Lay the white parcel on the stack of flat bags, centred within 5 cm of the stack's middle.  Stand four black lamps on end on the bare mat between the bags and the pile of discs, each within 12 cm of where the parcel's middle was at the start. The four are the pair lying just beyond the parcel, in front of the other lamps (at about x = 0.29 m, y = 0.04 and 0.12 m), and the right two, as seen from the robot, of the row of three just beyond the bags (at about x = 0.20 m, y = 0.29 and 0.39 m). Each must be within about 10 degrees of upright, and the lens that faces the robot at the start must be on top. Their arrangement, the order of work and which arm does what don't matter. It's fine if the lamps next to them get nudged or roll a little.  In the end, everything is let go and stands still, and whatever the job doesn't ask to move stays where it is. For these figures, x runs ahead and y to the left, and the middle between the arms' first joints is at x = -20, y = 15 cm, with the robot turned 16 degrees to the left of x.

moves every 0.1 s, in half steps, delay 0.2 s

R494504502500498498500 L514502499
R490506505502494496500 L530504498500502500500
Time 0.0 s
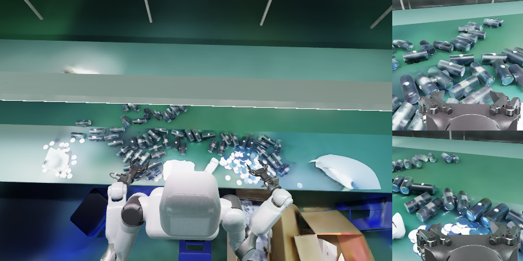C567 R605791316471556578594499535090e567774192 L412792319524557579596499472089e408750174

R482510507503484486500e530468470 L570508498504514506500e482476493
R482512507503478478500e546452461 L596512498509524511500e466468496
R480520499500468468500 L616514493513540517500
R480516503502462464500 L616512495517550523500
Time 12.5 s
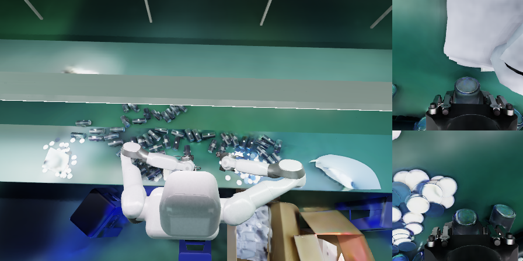C567 R554824339498590544406484529047e623700277 L490825333501591542401507487047e404739314

R489442479472532538490 L533442476460480474490
R489452479472532540490 L535454476458480473490e471482492
R490462475470532538490 L533466476456478475490e473484492
R492468472470532538490 L531466482458478477490
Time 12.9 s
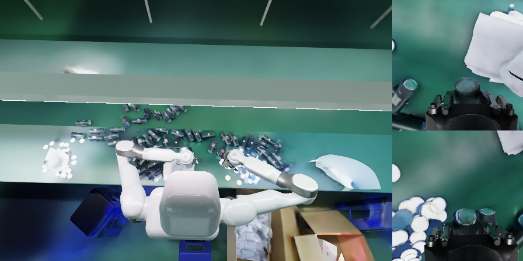C567 R550812330481595524419471551047e629700260 L497812325513598516405517472047e400734314

R490476471470532538490 L535472476458478475490
R492480466468532538490 L534480472456478475490
R490486465466530538490 L534486472456478475490e481520479
R490492465466532538490 L534490474456478475490e483522477
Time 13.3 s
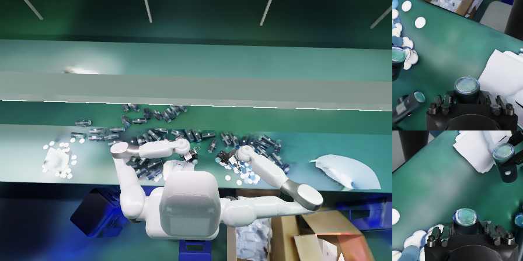C567 R546806322458590509442466574047e631703248 L504806318530594487415521452047e395735311

R491502458466530536490 L530498474456478477490
R491506456464530536490 L532502472454478475490
R491512458464530538490 L528506474454478475490
R491518458464530538490 L527510476454478477490
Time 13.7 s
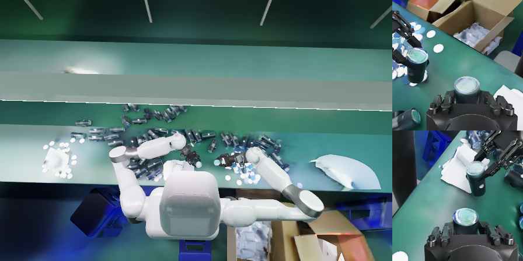C567 R543804315435576500469473591047e632706242 L511805310550578464427516434047e392742306

R494526460466528534490 L525518478461482480490
R494530460468524530490 L525526480465484482490
R494540464477516521490 L521530485477488487490
R494548466485510513490 L515536489486492493490
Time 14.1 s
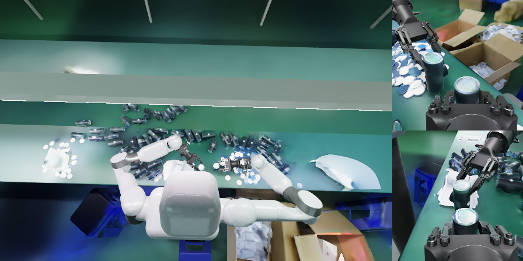C567 R540805309416554500495491599047e632706242 L517807304567555451439504421047e391752298

R494538474490504505490 L512524493494496494490
R497526482494500500490 L506516496
R496514494 L502508500
R498512496 L502506500
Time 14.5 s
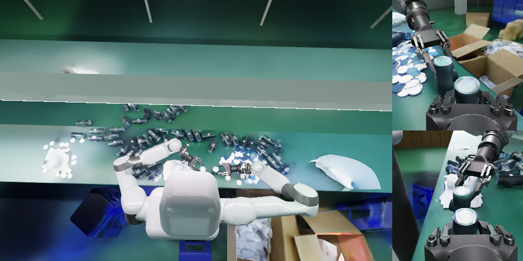C567 R539813304412547502502500600047e631705249 L519813302572547450443500418047e392757295

R498508496 L502504500
R498504496
R500504496
R500504496
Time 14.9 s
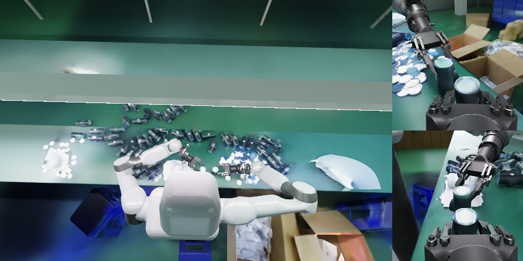C567 R539814304412547502502500600047e631705252 L520814302573547449443500418047e393757294

R500504496
R500504496
R500504496
R500504496
R500502496498500500524 L500502502500500502523
R500502496498500500524 L500502502500500502523
R506490498500498500521 L494486506500500500521
R512476499500498500507 L487470511500500500506
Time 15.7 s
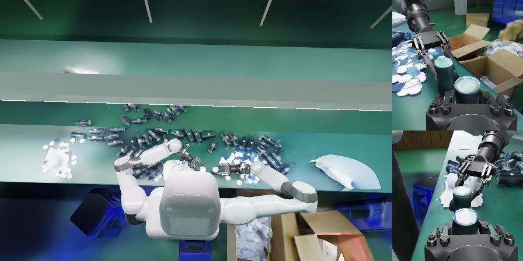C567 R539814304412547502502500600056e631705251 L520814302572547449443500418056e393757295

R523440517504500498500 L464442528504502502500
R532414526506500498500 L444422542506504502500
R523416549523490483500 L427426557523514509500
R512438557536480464500 L419444559537524518500
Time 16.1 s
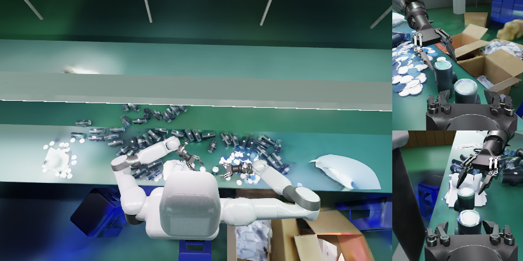C567 R542808302413549498499502600069e632706243 L514807305571548449442500419069e390753296

R492452559540472459500 L427460557547530521500
R485468551540470459500 L433476550552534523500
R481484545537470458500 L436488540552536525500
R475488544537470458500 L438492542552536525500
